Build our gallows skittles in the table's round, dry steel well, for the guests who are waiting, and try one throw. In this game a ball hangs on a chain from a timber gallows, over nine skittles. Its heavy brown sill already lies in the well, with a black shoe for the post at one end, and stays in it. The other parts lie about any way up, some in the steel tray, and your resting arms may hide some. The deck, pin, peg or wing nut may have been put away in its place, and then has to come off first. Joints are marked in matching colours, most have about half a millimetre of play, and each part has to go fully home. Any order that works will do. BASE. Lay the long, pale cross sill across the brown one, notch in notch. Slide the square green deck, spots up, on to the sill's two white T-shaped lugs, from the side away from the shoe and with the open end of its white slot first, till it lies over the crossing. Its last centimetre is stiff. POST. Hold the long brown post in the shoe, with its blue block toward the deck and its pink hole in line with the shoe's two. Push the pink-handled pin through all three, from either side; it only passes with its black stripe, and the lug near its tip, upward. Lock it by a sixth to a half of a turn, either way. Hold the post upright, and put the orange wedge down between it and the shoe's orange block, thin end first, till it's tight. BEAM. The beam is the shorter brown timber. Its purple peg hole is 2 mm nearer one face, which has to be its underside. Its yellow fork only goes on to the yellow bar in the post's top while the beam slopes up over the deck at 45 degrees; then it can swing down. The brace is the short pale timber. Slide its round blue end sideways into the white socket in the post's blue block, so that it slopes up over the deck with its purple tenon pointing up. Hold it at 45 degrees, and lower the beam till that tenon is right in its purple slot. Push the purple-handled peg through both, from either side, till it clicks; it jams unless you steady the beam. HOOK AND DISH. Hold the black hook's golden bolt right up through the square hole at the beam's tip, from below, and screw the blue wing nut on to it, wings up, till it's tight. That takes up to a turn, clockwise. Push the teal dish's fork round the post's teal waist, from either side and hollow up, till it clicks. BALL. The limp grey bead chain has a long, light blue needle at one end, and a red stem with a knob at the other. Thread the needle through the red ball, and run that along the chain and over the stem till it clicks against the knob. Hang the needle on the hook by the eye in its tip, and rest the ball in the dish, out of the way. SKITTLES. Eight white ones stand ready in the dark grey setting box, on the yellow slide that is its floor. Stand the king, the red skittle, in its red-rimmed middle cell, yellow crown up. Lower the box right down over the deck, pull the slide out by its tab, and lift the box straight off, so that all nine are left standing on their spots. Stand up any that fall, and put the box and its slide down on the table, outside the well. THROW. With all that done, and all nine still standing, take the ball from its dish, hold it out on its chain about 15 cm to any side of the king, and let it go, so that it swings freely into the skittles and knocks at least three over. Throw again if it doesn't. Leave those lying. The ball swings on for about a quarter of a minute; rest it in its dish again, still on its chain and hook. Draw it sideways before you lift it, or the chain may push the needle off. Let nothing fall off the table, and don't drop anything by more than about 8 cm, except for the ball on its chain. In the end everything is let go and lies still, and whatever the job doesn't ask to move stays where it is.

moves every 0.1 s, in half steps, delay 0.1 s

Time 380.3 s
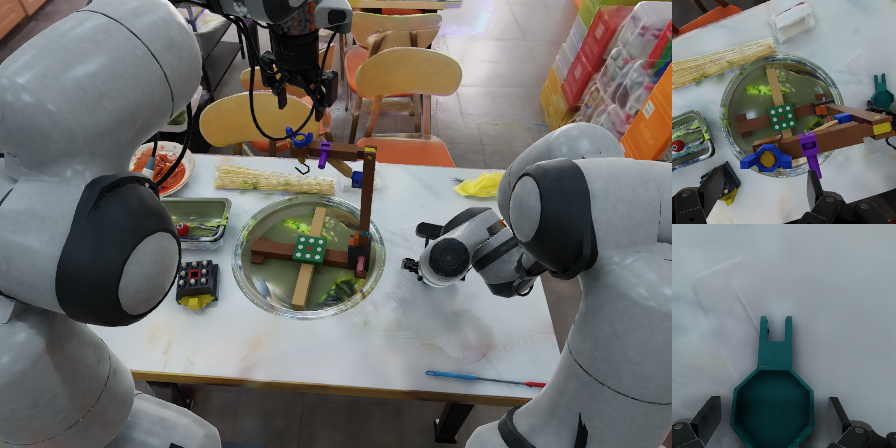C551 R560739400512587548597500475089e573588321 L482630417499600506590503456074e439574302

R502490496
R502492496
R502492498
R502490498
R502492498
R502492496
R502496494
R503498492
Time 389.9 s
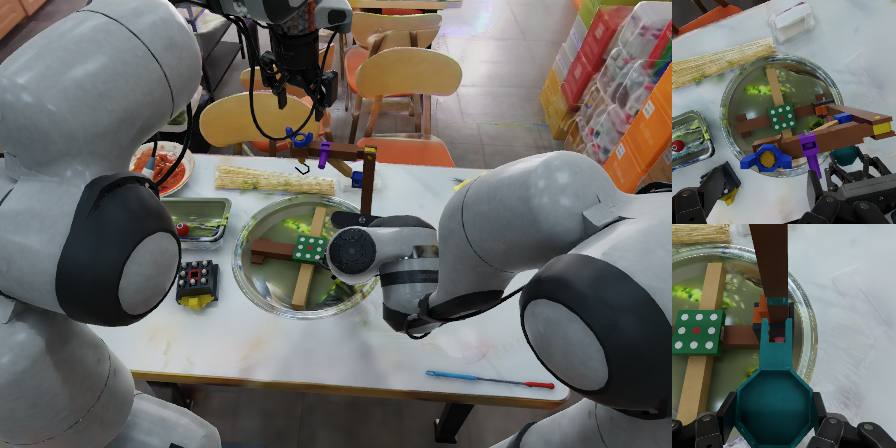C551 R512710385507587550599501483064e561574290 L482630417499600506590503456074e439574302

R503500516
R503500516
R501502512
R499504508
R500506506
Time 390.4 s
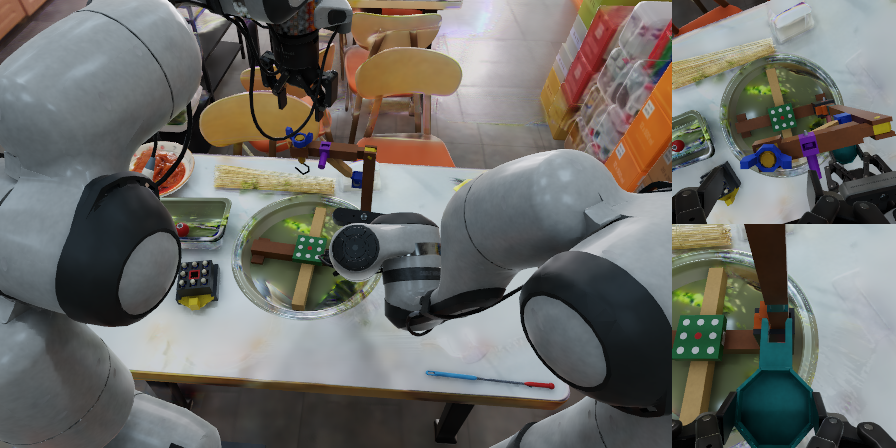C551 R513709386507586550598502483064e561574291 L482630417499600506590503456074e439574302

R502506504
R502506504
R502504504
R502502504
hold
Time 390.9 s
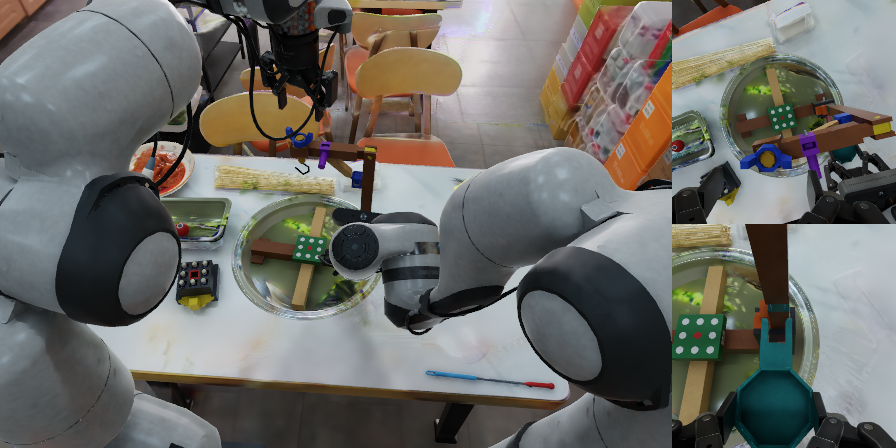C551 R513710387507587550599502483064e561574292 L482630417499600506590503456074e439574302

hold
hold
hold
hold
hold
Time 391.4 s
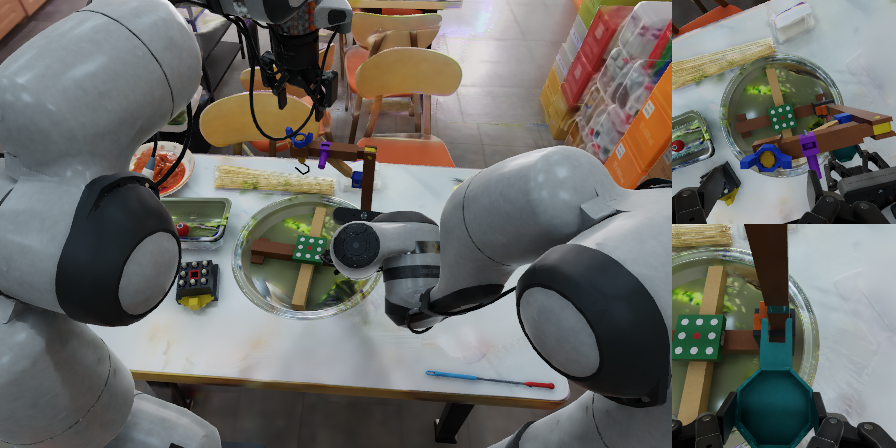C551 R513710387506587549599502484064e561574292 L482630417499600506590503456074e439574302

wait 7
R502498504
R503498510
R503498508
R501500508
R500500504
hold
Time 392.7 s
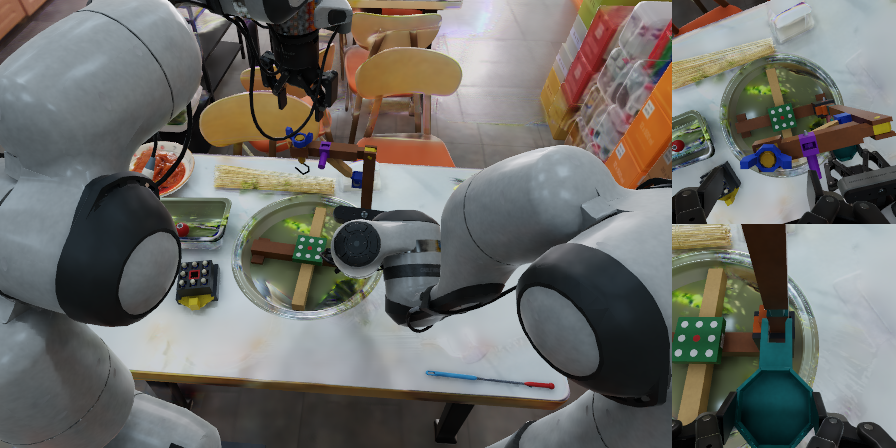C551 R513709388507586550599502484064e561574292 L482630417499600506590503456074e439574302

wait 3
R500504506
R501504512
R501506510
R501506508
R502506504
R502504502
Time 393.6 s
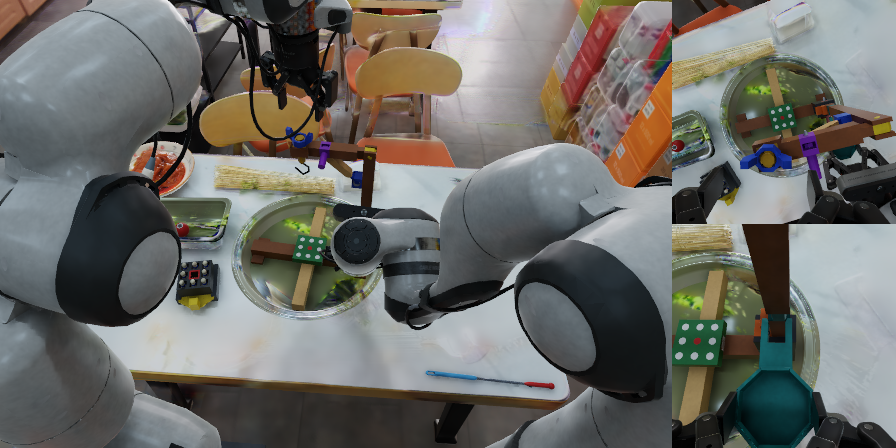C551 R513709389506586550599502484064e561575293 L482630417499600506590503456074e439574302

R502502502
hold
hold
R502502502
R502502504498502500490
R502502504
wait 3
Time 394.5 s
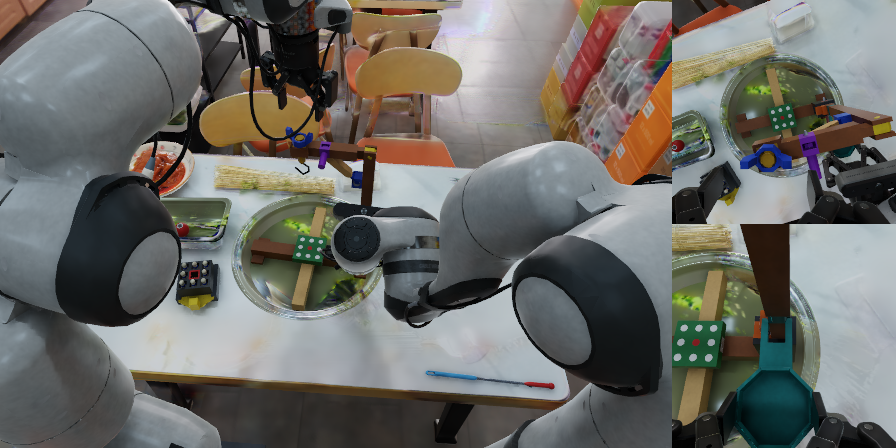C551 R513710390507587550599502484064e561575294 L482630417499600506590503456074e439574302

hold
R502500498
hold
hold
hold
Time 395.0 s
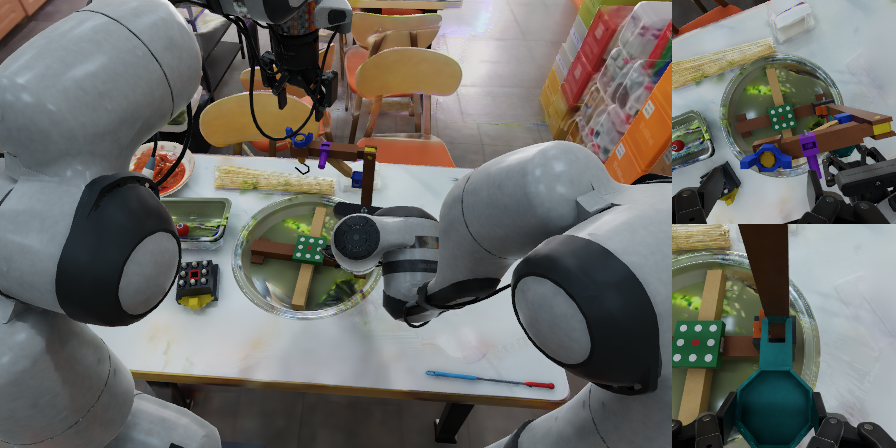C551 R513710390507587549599502483064e561575294 L482630417499600506590503456074e439574302

hold
R502498500
R502498502
R502498504
R502498506
R501498508
R501498510
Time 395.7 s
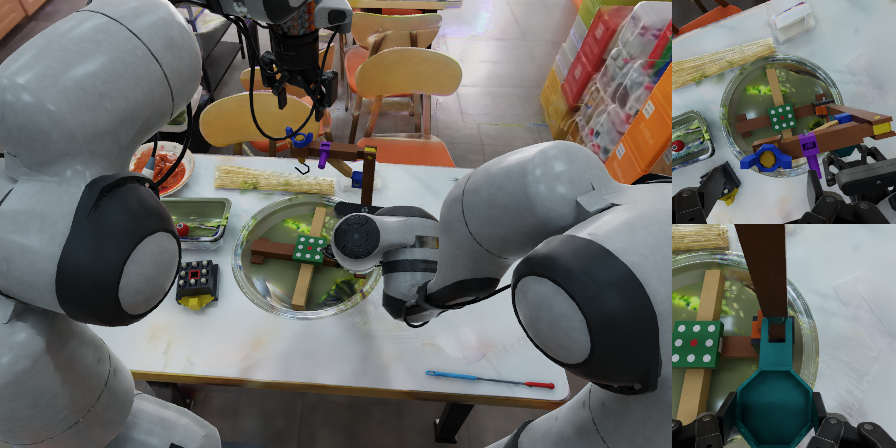C551 R514710391507587549599501483064e561575295 L482630417499600506590503456074e439574302

R501498516
R500500520
R501500518
R500502520
R502500524
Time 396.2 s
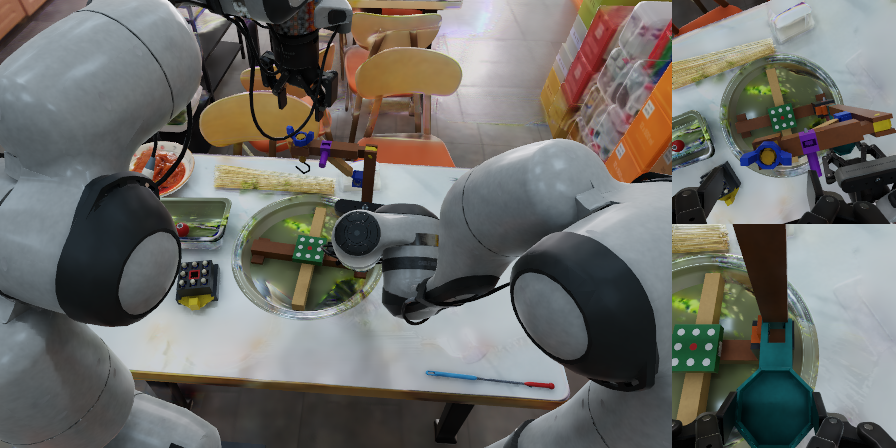C551 R514710393507587549599501483064e561575296 L482630417499600506590503456074e439574302

R502500522
R504500522
R504500524
R504500520
R506498525502502500490
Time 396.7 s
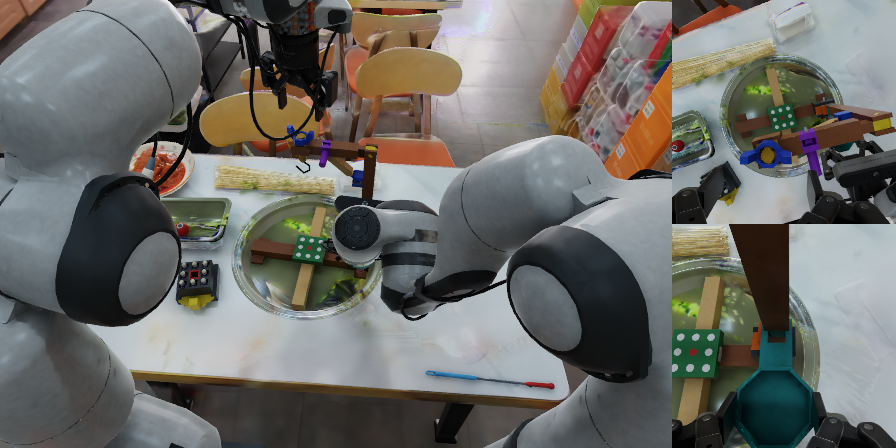C551 R514710394507587549599501483064e561576297 L482630417499600506590503456074e439574302

R508496529
R508494531
R509492533504502500490
R511490533
R512490529
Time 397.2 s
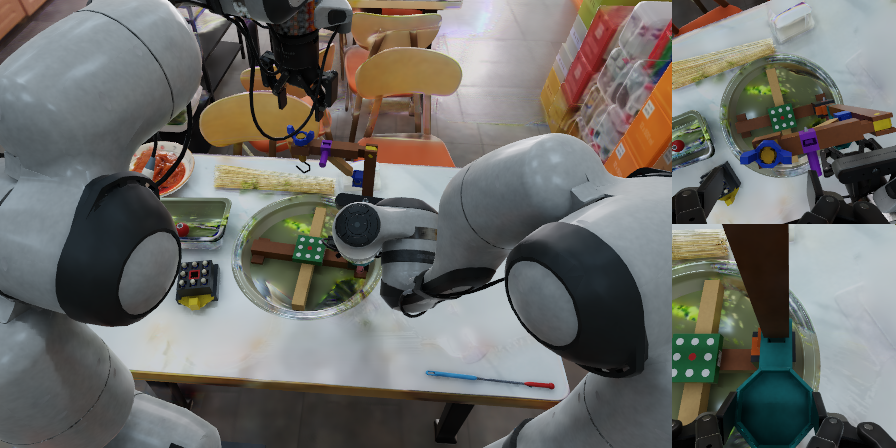C551 R514710397507587549598502483064e561576298 L482630417499600506590503456074e439574302

R512486531506502498490
R514484531506502498490
R513484533506502498490
R515482537506502498490
R517478543508502499490
R519478544508502497490
R519478544508502497490
R519478544508502497490
R519478542508502499490
R519478542508502499490
R517478541508502499490
R517478541508502499490
R517480541508502499490
R517480541508502499490
R515482535506502498490
R514484531506502498490
R514486529506502498490
R512488525
R511490519504500498490
R509492517
R507494513
R506496506502500500490
R506498506
R504500500
R500502496
R500502496
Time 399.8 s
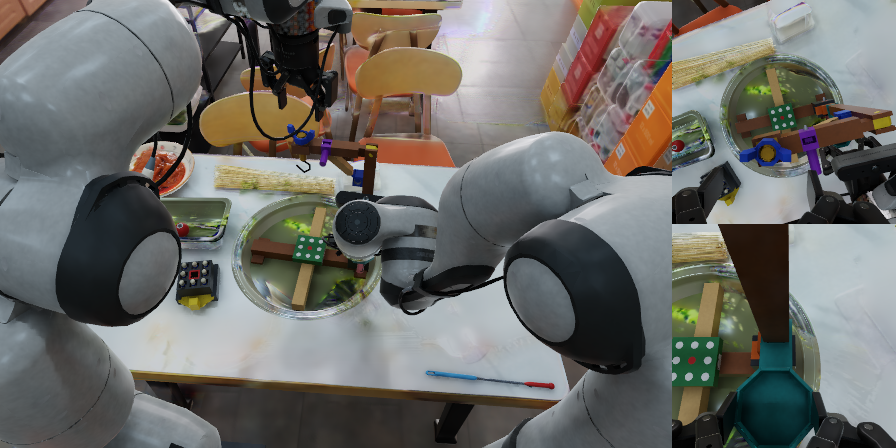C551 R514710397507587549598501483064e561576298 L482630417499600506590503456074e439574302

R504498502
R505496508
R505496508
R507492513
R509490519
R509490519
R510488525504502500490
R512484529506502498490
R512484529506502498490
R513482535506502498490
R517480539508502499490
R517480539508502499490
R518476546508502499490
R520474550508502499490
R520474552508502499490
R520474550508502499490
